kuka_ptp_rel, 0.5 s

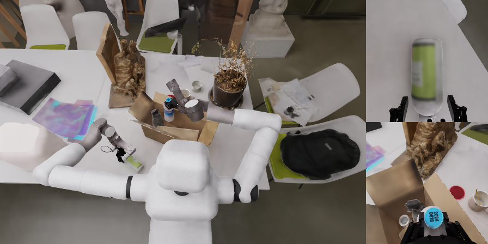R joints 105 28 -97 -107 124 26 -41, 483 87 343, 60 53 -60, 65 -76 -3, 30. L joints -110 82 136 -105 -10 -16 -75, 247 348 74, -28 -22 -93, -83 55 11, 68. Camera -140 2 1215, 49 0 -87, 3 -100 1

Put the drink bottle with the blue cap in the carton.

R: PTP_REL {A1 -5.84, A2 -3.79, A3 -2.50, A4 3.68, A5 -4.71, A6 -3.39, A7 -0.48}
R: GRIP(0.0)
L: GRIP(68.5)
